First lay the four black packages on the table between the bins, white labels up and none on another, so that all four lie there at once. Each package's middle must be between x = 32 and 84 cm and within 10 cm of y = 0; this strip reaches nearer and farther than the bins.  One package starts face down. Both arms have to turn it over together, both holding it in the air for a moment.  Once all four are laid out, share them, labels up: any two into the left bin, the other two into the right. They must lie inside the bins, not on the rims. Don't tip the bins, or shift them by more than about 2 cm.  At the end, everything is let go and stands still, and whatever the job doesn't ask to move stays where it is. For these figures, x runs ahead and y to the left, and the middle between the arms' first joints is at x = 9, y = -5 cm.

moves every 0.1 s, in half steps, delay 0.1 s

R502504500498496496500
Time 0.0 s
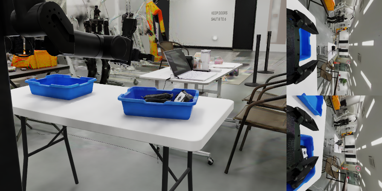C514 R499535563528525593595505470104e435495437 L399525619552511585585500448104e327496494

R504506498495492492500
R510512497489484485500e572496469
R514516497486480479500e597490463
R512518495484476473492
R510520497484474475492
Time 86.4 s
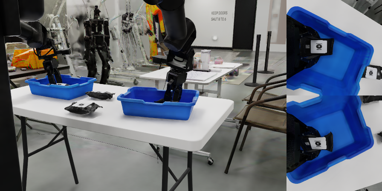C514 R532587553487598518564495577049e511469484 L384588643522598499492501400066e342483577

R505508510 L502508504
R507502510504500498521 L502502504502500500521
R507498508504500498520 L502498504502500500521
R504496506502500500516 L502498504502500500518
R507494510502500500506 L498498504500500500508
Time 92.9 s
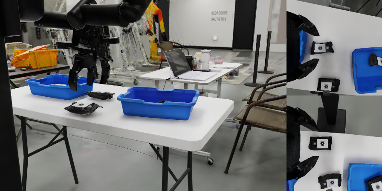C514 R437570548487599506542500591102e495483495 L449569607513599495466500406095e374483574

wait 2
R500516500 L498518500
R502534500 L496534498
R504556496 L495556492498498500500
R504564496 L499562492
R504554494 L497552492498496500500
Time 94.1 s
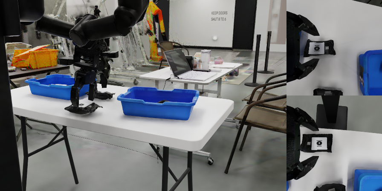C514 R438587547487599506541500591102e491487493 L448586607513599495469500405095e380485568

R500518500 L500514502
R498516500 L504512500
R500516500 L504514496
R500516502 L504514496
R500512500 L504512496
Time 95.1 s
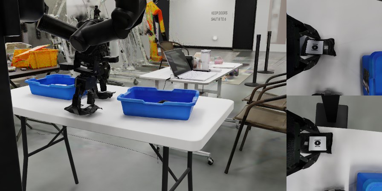C514 R437592547487599506541500591080e489488492 L447591608513599496469500405073e384483567

R500500500500500500479 L504500494498500500477
R500500500500500500479 L504500494
L502500494
L500502498
hold
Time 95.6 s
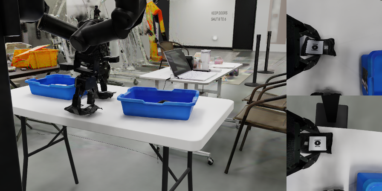C514 R437592547487599506541500591080e489488492 L448591607513599495468499405073e385483567

hold
hold
hold
R500482500 L498486500
R500464500 L498472502
R498430502 L500444506
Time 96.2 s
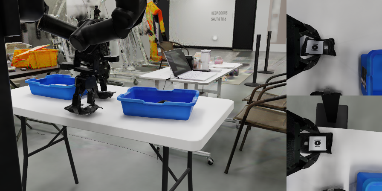C514 R438590547488599505542500591080e490487493 L448590606512599494469498405073e384483568

R498406504 L500426506
R503390510 L505410508
R509386509 L507400508
R537426511502504500490 L491418517506498496490
R563466513500508498490 L473444520506496496490
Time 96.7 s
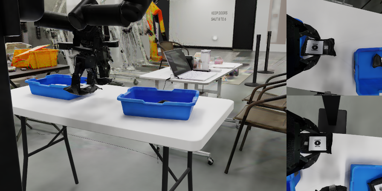C514 R439569547488599505542501591080e497481494 L447571606512599494469498405073e373482575

R579488504498510496490 L459462519502494498490e446488526
R577492506498510498490 L453476522502492496490e445492520
R577496504498510498490 L444488530504490496490
R579498504498510498490 L436498527502488498490
R548498502498506498490 L463500515502492498490
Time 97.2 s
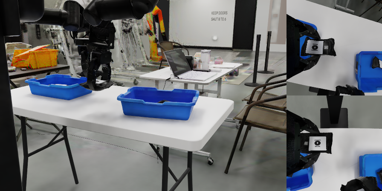C514 R457566548490599504549502587080e505475489 L436565610515599496475500403073e359481579

R550498504498506498490 L465498517504492498490
R560498503498508500490 L451498520502490496490
R583498504498510498490 L434500527502488498490
R550498504498506498490 L459498519502492498490
R550498504498506498490 L463498517502492498490
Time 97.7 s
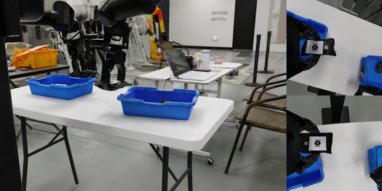C514 R471566548491600503554503584080e510470485 L424565614517599498483501402073e347482578

R558498504498508498490 L451498522502490496490
R583498504498512496490 L434500527504488498490
R548496504498506498490 L461498517502492498490
R550496504498506498490 L463498517502492498490
R559498506498506500490 L451498522502490496490
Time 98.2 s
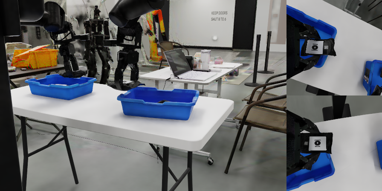C514 R484567548493600501559503581080e513466482 L413566617519598500490502401073e338482576

R581498504498510498490 L434502527504488498490
R552496502500508498490 L459500519504492498490
R546508503498506498490 L473518514502494498490
R552524504498506500490 L471536514
R562526503498508498490 L461542515500494500490
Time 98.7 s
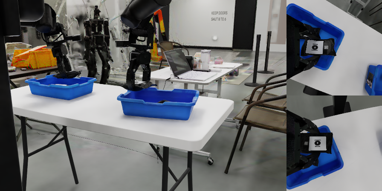C514 R498568549493600500563504578080e515464481 L404569620521598502496503400073e330483573

R538544501498506498490 L475548512
R514558501 L489552511
R502562498 L498550504
R502550496 L498538504
R500540498 L498530504
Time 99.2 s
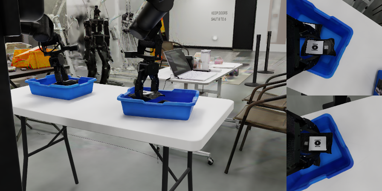C514 R505580549494600499565504576080e512468483 L400581621521598502498503400073e331486570

R498532500 L498524504
R498526500 L498518504
R500520500 L500512504
R500518500 L500512504
R500516500 L500512504
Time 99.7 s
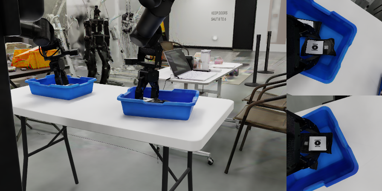C514 R505587549494600499566505575080e509471485 L399586622521598502498503400073e333487570

R498516500 L500512502
R498516500 L500512504
R498512500 L500510504
R498506500500500500516 L498504504502498500516
R500502500500500500516 L500500504502498500516
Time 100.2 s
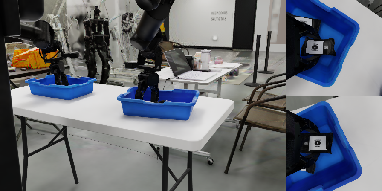C514 R505590549494600499566505575080e508473486 L399589621521598502498503400073e335488569

R500500500500500500514 L500498504502500500514
R500500502500500500506 L503496508502500500506
L501496508
L501496508
L500498506
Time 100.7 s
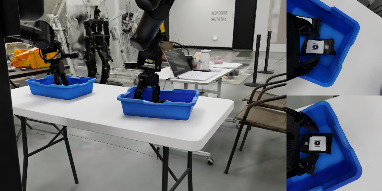C514 R505590549494600499566505575095e508473486 L399589621521598503498503400088e335488569

L500498506
hold
hold
hold
hold
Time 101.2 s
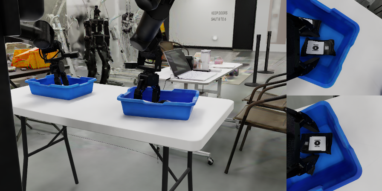C514 R505590549494600499566505575095e508473486 L399589622521598503498504400088e334488569

R500482500 L500482500
R500464500 L500466500
R502430502 L498436502
R500408502 L498416502
R500398506 L502402506
R500398506 L502404504
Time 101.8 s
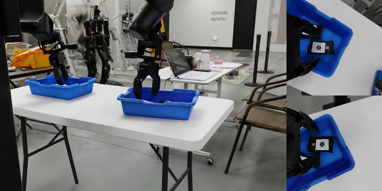C514 R505576548494600498566505575095e513467483 L399576621521598503499503400088e330485571

R502420506 L502424504
R502440506 L500444502
R500470502 L500474500
R500488502 L498492500
hold
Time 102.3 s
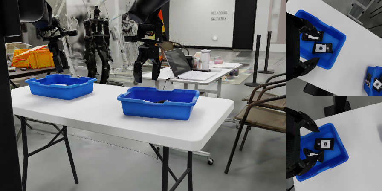C514 R505562549494600499565504575095e517460480 L400561622522598504498504400088e326480574

hold
L496502498
L496502498
hold
hold
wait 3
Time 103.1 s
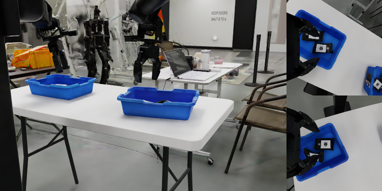C514 R505562549494600499566505575095e517460480 L400561622521598504498504400088e326480574

hold
hold
hold
hold
hold
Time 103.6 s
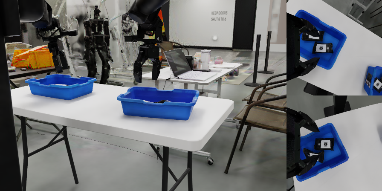C514 R505562549494600499566505575095e517460480 L399562622521598503498504400088e326480574

hold
hold
hold
hold
hold
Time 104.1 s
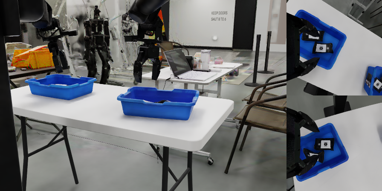C514 R505562549494600499566505575095e517460480 L399562622521598503498504400088e326480574

done
